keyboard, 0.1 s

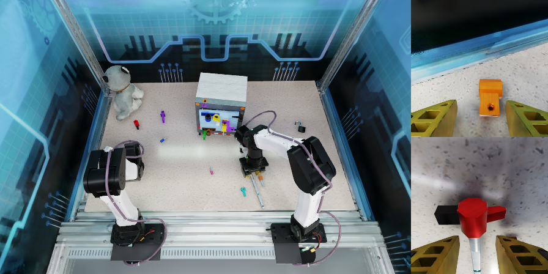R 186 961 385, 6 97 -22, 97 0 25, 31. L -435 960 444, -83 44 33, 38 1 93, 44. Camera 984, -1 86 51, 100 1 0

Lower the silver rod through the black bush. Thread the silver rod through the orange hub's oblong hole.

-
